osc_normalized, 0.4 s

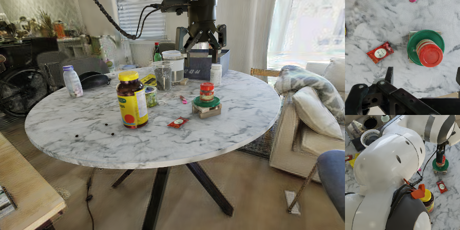R 576 -374 163, -1 0 -100, 86 -52 -1, 88. Camera 92 -649 280, 69 57 -45, 61 -79 -6

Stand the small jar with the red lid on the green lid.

done
